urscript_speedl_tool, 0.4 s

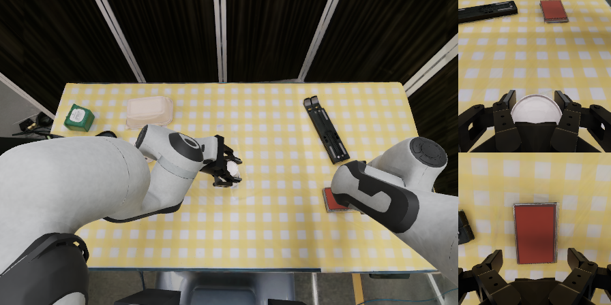R 373 778 181, 0 100 -1, 7 -1 -100, 85. L 20 780 252, 72 70 -3, -3 -1 -100, 51. Camera 867, -1 93 37, 100 1 0

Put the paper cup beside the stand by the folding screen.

speedl(in_tool([0.000, 0.000, 0.000, 0.00, 0.00, 0.00]), a=5) # right
rq_move(0) # right
speedl(in_tool([-0.013, -0.001, 0.015, 0.00, 0.00, 0.00]), a=5) # left
rq_move(102) # left
